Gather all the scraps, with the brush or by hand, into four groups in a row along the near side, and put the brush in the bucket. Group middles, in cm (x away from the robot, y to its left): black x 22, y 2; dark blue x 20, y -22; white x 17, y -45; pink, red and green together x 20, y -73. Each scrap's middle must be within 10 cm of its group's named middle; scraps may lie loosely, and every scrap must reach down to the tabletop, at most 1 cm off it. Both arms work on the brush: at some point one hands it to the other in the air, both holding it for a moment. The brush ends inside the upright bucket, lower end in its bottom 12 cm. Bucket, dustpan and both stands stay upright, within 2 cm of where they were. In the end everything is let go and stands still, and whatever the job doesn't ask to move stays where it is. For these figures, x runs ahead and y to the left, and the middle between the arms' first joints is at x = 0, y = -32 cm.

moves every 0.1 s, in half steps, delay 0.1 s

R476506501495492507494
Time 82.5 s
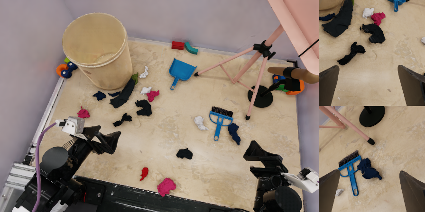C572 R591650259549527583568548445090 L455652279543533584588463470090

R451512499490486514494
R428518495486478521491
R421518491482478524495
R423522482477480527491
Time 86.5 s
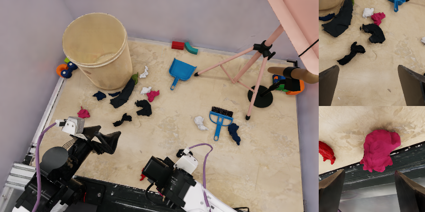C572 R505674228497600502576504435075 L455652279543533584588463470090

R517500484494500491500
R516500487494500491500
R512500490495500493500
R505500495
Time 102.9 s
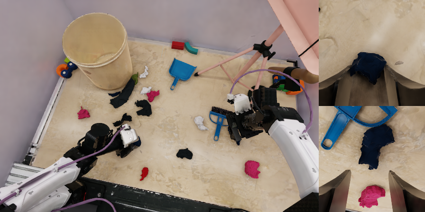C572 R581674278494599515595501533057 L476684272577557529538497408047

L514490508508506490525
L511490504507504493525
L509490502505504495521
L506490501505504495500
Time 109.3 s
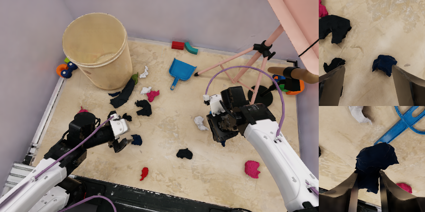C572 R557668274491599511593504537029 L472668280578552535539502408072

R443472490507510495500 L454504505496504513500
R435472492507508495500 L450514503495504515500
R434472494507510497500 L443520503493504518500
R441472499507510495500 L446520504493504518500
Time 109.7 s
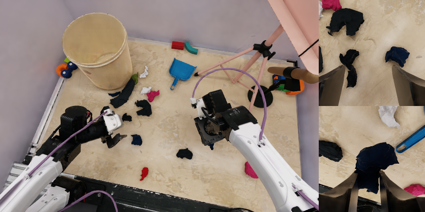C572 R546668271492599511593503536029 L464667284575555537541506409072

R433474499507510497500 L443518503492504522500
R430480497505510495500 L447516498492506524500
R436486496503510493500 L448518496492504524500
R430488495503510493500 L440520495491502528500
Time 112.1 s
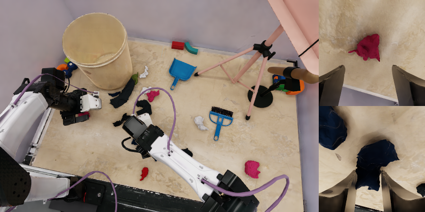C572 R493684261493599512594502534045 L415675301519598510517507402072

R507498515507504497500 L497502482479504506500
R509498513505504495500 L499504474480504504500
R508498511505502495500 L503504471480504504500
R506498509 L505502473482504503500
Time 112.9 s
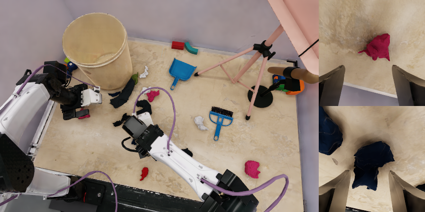C572 R494684263496599516594499533057 L415674306518598508516505401072

R498494502 L503504463482502503500
R496494503 L503504461482502503500
R496496501 L503504461482502503500
L503504461482500501500
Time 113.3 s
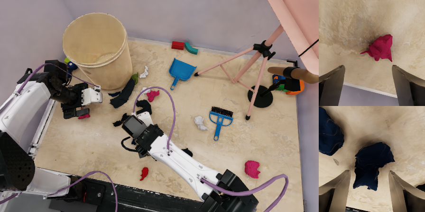C572 R494684264495599516594499533057 L415674307518598508515505401072

L503504463484500501500
L502502469486500501500
L500502480490500502500
L499502486
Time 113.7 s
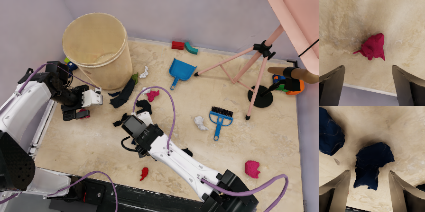C572 R494684264495599516594499533057 L415675303517599503515500401072

L499502494
hold
hold
hold
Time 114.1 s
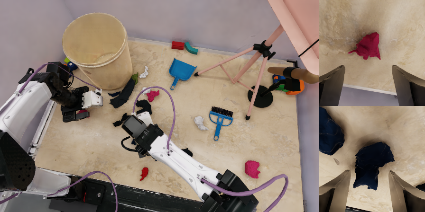C572 R494684263495599516594499533057 L415675302516599500514498401072

L504512499502514500495
L507520497502528500495
L507532497500532498500
L507542495500534498500
L504548501502524500500
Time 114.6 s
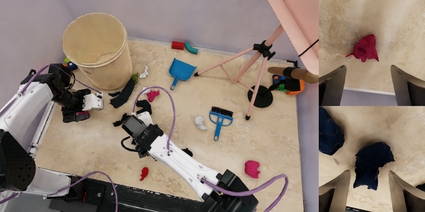C572 R494684263495599516594499533057 L416676301517599498507496400068

L503550504504518499500
L503546507506512499495
L502544510506510499495
L502538510506508499492
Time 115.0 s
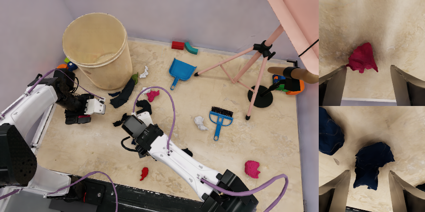C572 R494684263495599516594499533057 L416683300517598495501495400065

L502534508506506499492
L502524508506506499492
L501516506506506499492
L503512506504506499492
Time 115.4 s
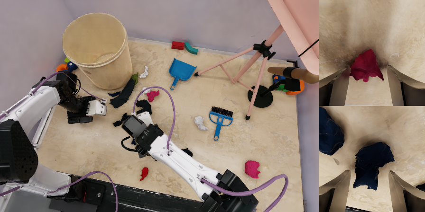C572 R494684263495599516594499533057 L416687300517599496500496400055

L502510502504506499492
L502510500502506500492
L502510500502506500492
L502508498502504500492
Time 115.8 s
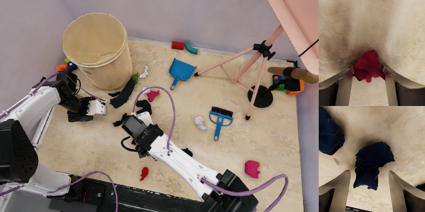C572 R494684263495599516594499533057 L416687301517599497499497400046

L504508497500504498492
L504508497500502498495
L504508497500502498495
R500474500 L502482491500502498506
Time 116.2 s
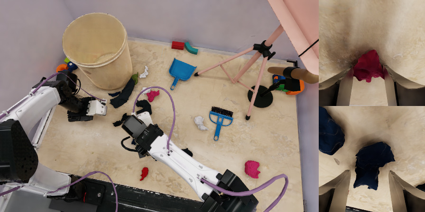C572 R494684263495599516594500533057 L416687301517599497499498400045

R500448500 L501458485
R506416501 L500430480
R511394504 L502402479
R540378505500502502500 L517380482504498501500
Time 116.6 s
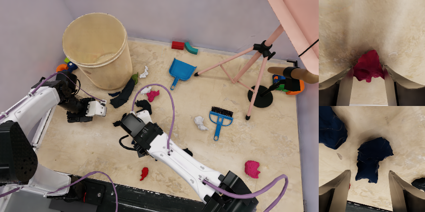C572 R493678264496599515594499533057 L416683299517598495498495400045

R566366506503504504500 L533372483505496503500
R592384511503504504500 L555398479501494504500
R603406515505504505500 L564426473496490503500
R592436511505502505500 L556452475496486503500
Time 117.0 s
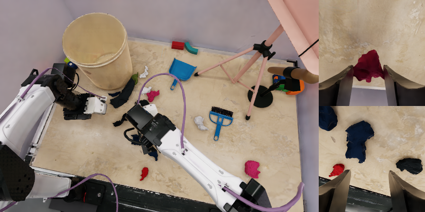C572 R501665266496599515596500530057 L422670299516599498496499400045

R594468502502502502500 L555466481499482504500
R590482503502502502500 L559470491503482504500
R581484507505502503500 L557470499507482503500
R582476513509504506500 L562472502508482500500
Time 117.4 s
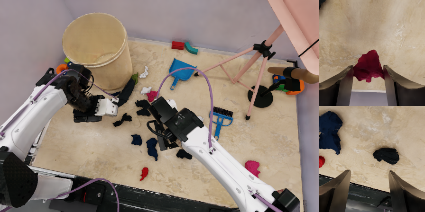C572 R516662267497599513597499525057 L432669295514599494498494400045

R579470520514506510500 L563474508508482500500
R577472518514506510500 L563476512510482500500
R580470513516510509500 L572478513510482500500
R581472509516510509500 L574484512508480500500
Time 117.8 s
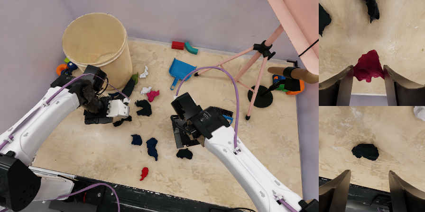C572 R529661269497599514598500519057 L442668293512599495501494400045

R578474501516510509500 L574488512508482498500
R579474497518512509500 L580488513508482498500
R580476491518514507500 L583486511509480496500
R571478488518514507500 L580484511509482496500
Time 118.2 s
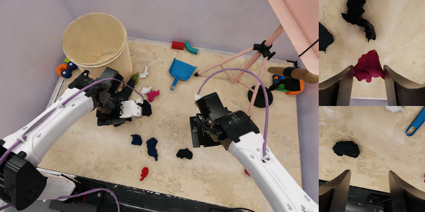C572 R543660268497598518599501510057 L453668292511599495504495400045

R571480486517516505500 L585484508509482496500
R568482485519516504500 L589484505507482495500
R564484482517516505500 L589486505507482495500
R563484480519518503500 L592486501507482495500
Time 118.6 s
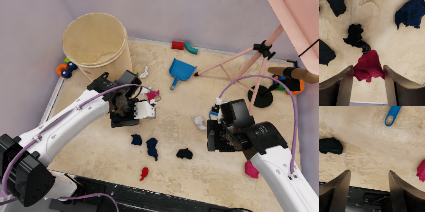C572 R555658264498598522600503499057 L465668290511599496507496400045

R561484480519518503500 L591486499507482495500
R561488478519518503500 L595484496509482494500
R561490476518520501500 L598484491509484492500
R559490477520520498500 L597484488507484493500
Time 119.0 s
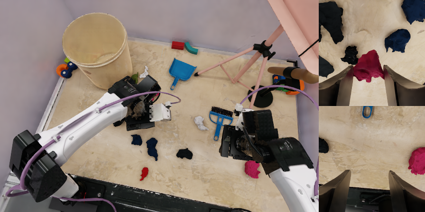C572 R565657259500596527599504487057 L478668287511599497509496401045

R556490475520520498500 L597484488507484493500
R538492487516512499500 L571484499507484493500
R540492486516514497500 L570486493505484495500
R543494482516516497500 L571486488505486495500
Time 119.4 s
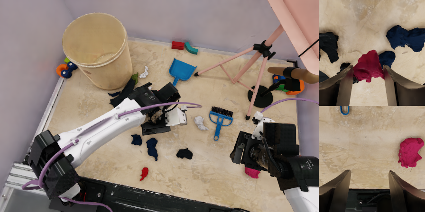C572 R574656254504595532597504475057 L492668284512599499512497401045

R548498476515518495500 L579486489505488495500
R554496473517520495500 L585496478503490495500
R550496476519518492500 L583504476503488495500
R548500476517518493500 L577508479502488498500
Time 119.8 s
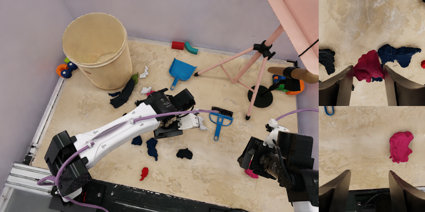C572 R580657250508594534594505466057 L503669281513599500513498401045

R552502474517520491500 L568528485504488497500
R554504473516520489500 L559546491503488495500
R545504481514516489500 L542544498503488495500
R546504477514516489500 L532548506505490493500
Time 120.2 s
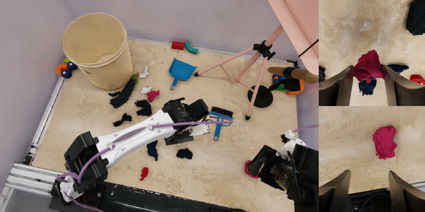C572 R588658244515592537589504454057 L511675276512599499514497401045

R550504476514518487500 L522550508505492493500
R544504484514514489500 L514538510505494493500
R540500484512512488500 L516532511505494493500
R537498489512510488500 L518524511507494493500
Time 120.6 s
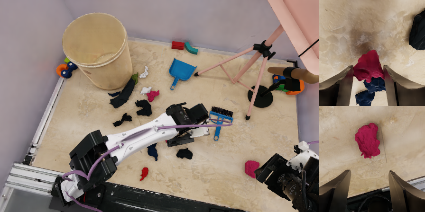C572 R594659238522590537583503444057 L513682276512599499516497401045

R538498487512510488500 L516520511505494493500
R531498490510508490500 L512516510505494495500
R526496495510504490500 L512510508503494495521
R522496500508502490500 L512506508503494495521
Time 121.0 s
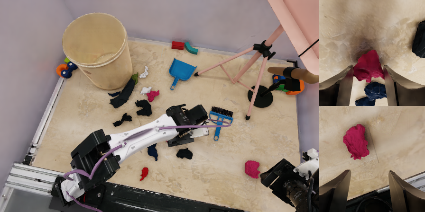C572 R598659235528589537579501438057 L513684276513599500516498401046

R524496497508504490500 L509502506503496495517
R524496497508504490500 L509502506504496497500
R524496497508504490500 L509502506504496497500
R522496498509504492500 L507502507504496497500
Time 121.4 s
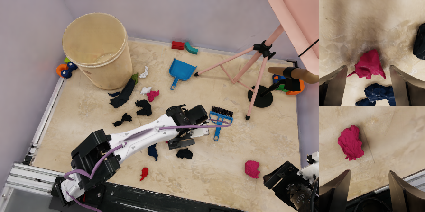C572 R600659233530588537577500436057 L514685277513599500517498401065

R520496500509502492500 L507500505
R515496505509500492500 L505500503
R512496508509498492500
R508496511507498493500
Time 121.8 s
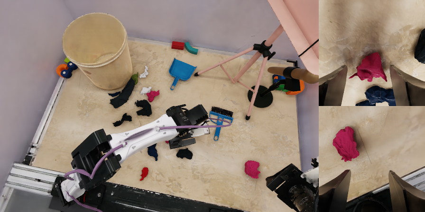C572 R602659232532588536575500434057 L515685277515599502518499402065

R508496511507498493500
R508496509507498493500
R510496508507498493500
R510496508507498495500
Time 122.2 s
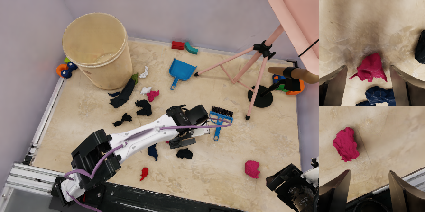C572 R602659232532587537575500434057 L515685277515599502518500402065

R505496507505498495500
R503498506
hold
hold
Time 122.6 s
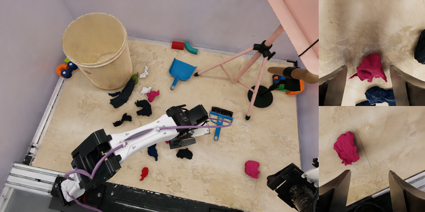C572 R603658233534585540575500434057 L515685277515599502518500402065

hold
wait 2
R482506514500502510505 L500472500
R465508531500502520505 L500446500
R453512542499504527509 L494416501500496500500
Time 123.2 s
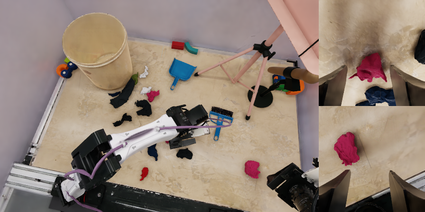C572 R603658234534585540576501435059 L514685277514599502518499402065

R448510547498508531505 L493390505501492496500
R457502541499512527500 L491392506501490496500
R459494542501514524505 L467388510503484493500
R459490540500516522505 L450384518505476493500
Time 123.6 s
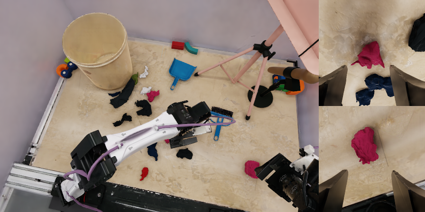C572 R595662239522590537576508435066 L514677277512599501520499402065

R457492541498514523500 L441384523506472491500
R447496545495516527500 L422404531506466491500
R440500546491518528500 L410430531505462493500
R430500550487518529500 L398458530503458495500
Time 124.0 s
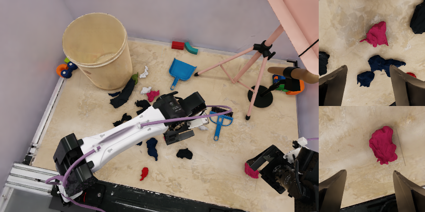C572 R589663246514592536573515433070 L507665280516599505531500405065

R426502551483520530500 L400468533505456493500
R447498532488518521500 L434470529509466492500
R450498528487520519500 L441466532512466488500
R448498526485520515500 L442464536513464485500
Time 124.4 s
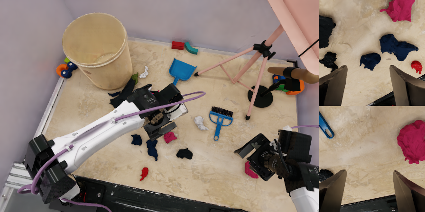C572 R579665253504595530568519429070 L492664282513599507548500412065

R450498526484516513500 L444470529512466488500
R444502529482516512500 L431466532514460487500
R442504525480520512500 L430466530516458487500
R447500520481518510500 L435470523514462487500
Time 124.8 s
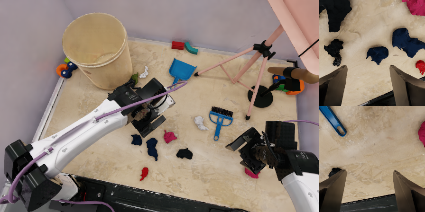C572 R571666258499597524564519426070 L482662285514598511561500421065

R441502523481518508500 L430468519514460487500
R439504522479518506500 L426468520516456489500
R447502520480516504500 L436474514514462489500
R441506521480518502500 L429474512515460491500
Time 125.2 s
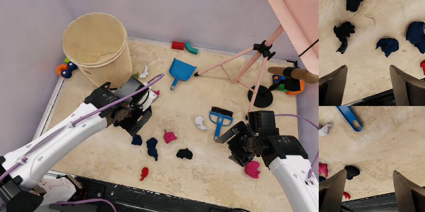C572 R562667263496598518560517422070 L471661285513598516575501434065

R438506518480518500500 L427474510517458491500
R443504513481516497500 L434478508515462491500
R440506516481516496500 L425476504515458493500
R440508516480518494500 L423476504517458493500
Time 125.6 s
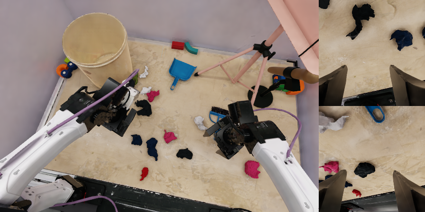C572 R551668268494599513558514419070 L460660284512597522586501448065

R447506512482516491500 L431480501515462493500
R441510511482516491500 L422482499515460493500
R438510508484516489500 L422482497515460493500
R449508508484516489500 L430486497513464495500
